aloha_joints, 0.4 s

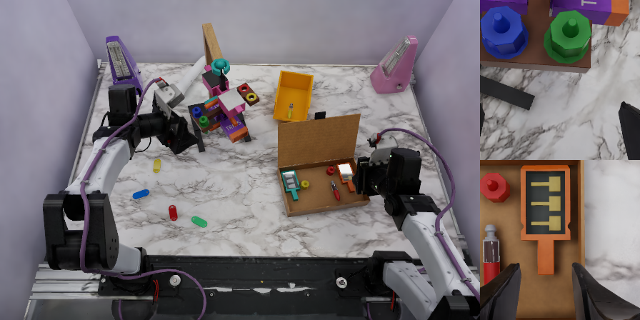R joints -1 48 26 -17 -8 -7, 261 -285 91, 77 13 -63, 17 -99 0, 31. L joints 1 81 55 -12 51 24, 358 191 175, 50 -77 -40, -81 -58 11, 83. Camera -175 60 936, 50 -1 -87, 0 -100 1
[0.024, 1.406, 0.965, -0.211, 0.899, 0.421, 0.99, -0.016, 0.836, 0.449, -0.288, -0.136, -0.116, 0.37]

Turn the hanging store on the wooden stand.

[0.023, 1.380, 0.999, -0.134, 0.934, 0.420, 1.00, -0.007, 0.833, 0.446, -0.291, -0.125, -0.110, 0.35]
